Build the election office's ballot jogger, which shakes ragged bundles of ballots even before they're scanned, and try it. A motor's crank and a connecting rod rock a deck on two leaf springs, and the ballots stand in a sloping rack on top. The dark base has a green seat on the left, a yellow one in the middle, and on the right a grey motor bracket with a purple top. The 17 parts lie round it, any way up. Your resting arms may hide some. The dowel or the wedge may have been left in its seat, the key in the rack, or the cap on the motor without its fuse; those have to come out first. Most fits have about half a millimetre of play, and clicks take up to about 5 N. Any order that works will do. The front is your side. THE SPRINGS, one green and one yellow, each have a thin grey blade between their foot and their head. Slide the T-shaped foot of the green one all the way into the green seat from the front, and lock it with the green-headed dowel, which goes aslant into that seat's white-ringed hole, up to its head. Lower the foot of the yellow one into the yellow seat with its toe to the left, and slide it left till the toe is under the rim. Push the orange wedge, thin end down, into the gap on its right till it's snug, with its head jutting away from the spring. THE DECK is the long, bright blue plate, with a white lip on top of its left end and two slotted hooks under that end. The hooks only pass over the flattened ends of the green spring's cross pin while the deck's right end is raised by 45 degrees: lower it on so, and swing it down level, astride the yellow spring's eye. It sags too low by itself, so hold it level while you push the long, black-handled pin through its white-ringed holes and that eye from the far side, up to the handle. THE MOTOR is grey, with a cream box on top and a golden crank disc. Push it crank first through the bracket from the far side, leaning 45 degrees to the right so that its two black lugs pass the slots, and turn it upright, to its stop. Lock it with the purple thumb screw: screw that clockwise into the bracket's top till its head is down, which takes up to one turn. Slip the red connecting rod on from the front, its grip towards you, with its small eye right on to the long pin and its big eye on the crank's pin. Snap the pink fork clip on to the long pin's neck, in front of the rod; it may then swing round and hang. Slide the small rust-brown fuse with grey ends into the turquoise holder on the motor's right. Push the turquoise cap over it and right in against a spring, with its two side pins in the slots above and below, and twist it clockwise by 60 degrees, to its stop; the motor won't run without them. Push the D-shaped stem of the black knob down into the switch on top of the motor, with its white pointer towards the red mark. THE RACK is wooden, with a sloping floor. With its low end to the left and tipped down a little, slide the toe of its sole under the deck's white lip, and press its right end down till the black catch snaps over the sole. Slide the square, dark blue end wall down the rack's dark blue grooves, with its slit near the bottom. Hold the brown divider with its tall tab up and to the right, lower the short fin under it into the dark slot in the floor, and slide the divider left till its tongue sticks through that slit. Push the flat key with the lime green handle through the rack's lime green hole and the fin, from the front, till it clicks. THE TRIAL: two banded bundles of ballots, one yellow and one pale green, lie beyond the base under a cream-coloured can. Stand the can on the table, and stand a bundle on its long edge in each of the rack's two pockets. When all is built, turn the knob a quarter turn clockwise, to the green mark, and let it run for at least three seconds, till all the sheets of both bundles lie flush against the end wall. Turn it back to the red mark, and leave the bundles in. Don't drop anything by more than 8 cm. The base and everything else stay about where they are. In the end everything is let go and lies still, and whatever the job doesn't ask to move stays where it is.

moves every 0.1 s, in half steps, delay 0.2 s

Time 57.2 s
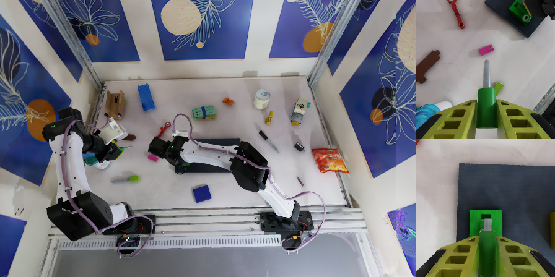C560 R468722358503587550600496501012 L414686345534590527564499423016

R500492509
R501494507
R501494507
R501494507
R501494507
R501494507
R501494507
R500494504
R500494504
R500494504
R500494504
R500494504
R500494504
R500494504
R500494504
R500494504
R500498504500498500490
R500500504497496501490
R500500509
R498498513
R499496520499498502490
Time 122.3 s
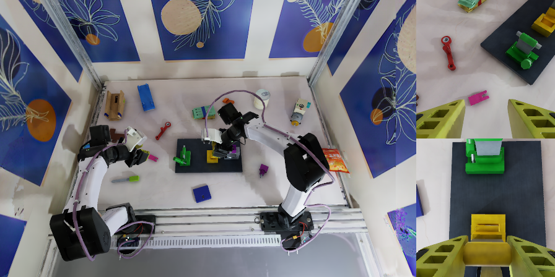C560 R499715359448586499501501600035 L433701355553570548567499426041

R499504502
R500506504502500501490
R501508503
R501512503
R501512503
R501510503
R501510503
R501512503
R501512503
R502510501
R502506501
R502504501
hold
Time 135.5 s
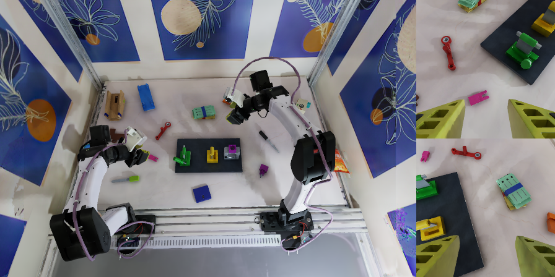C560 R516691391435572526534497594053 L433701355553570548567499426041

R512512596521518521500
R513530590519518520500
R512548581516518518500
R512560577514516518500
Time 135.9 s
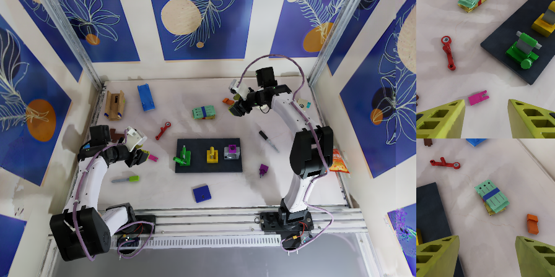C560 R519692403433565536543494590053 L433701355553570548567499426041

R515566576514516518500
R517564577514516518500
R518560575514516518500
R518560573515516516500
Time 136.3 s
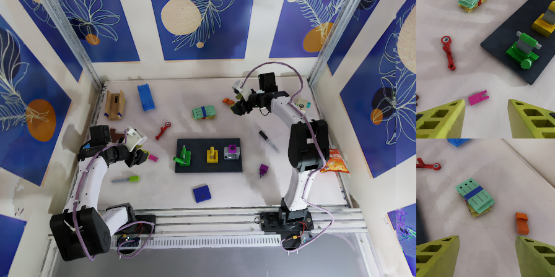C560 R522702412432560543550495586053 L433701355553570548567499426041

R518562569515516516500
R519564567514516518500
R518564560510514516500
R515556552509512513500
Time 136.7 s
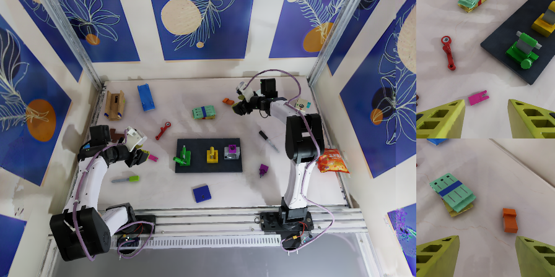C560 R526713421432555550557496582053 L433701355553570548567499426041

R513544542510510511500
R509532537511508510500
R507522532511506510500
R505520527507506508500
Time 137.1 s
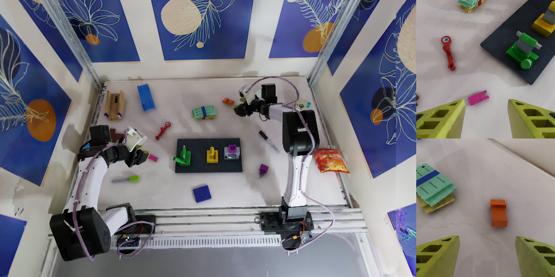C560 R529723427433552553561498579053 L433701355553570548567499426041

R503516521506506505500
R502514519505504504500
R504512520505504503500
R504516520505504503500
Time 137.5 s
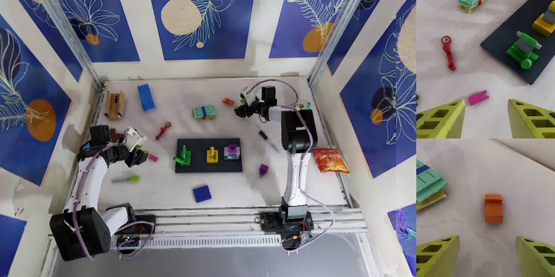C560 R530727429433551554563500578053 L433701355553570548567499426041

R506514520505504503500
R505510522507504503500
R503500521509504504500
R502494523509504504500
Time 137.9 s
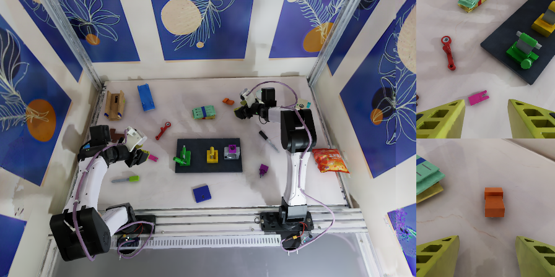C560 R531731429433552553563502578053 L433701355553570548567499426041

R500492522509504504500
R499492520509502504500
R499492520510502502500
R500494518510502502500
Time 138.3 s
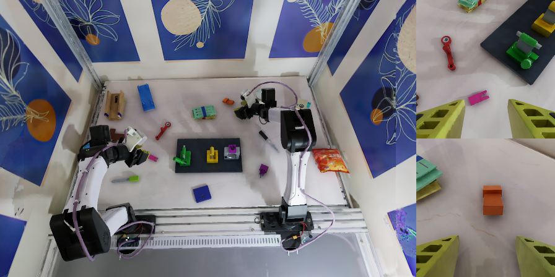C560 R531731429433552554564502577053 L433701355553570548567499426041

R500494513508502502500
R500494509
R500494504
hold
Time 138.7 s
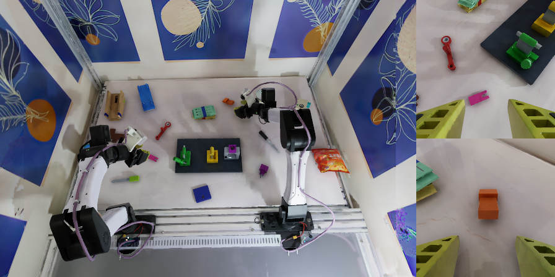C560 R531731431433549556564500577053 L433701355553570548567499426041

hold
hold
hold
R494504499
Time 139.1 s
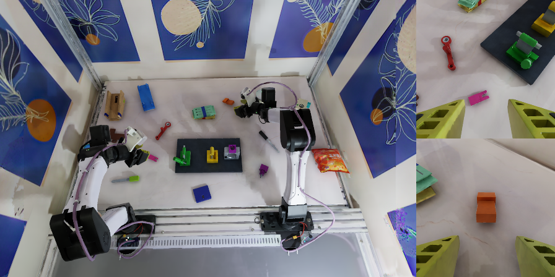C560 R531730432433548557564499577053 L433701355553570548567499426041

R487506500
R482510505498498499500
R480512510
R475516515
R468520511
R464522511
R466522511
